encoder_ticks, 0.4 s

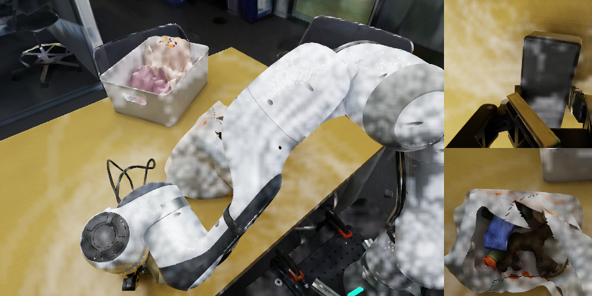R joints 26 23 36 -117 -47 132 34, 349 501 40, 32 -7 -94, -80 51 -31, 54. Camera -21 495 746, 59 -38 -71, -55 -84 0
2347,2306,2459,718,1513,3551,2432,54

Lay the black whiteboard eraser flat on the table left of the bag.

2363,2327,2454,720,1493,3575,2467,14
